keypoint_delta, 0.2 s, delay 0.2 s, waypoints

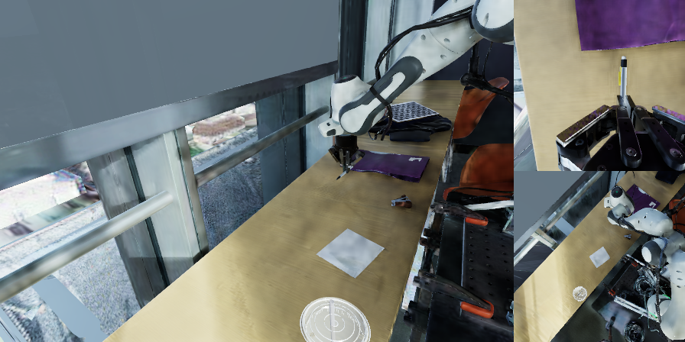R 295 460 972, 11 98 18, 75 3 -66, 8. Camera 505, -4 41 91, 100 9 0

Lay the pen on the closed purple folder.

R562480498535491515508495514
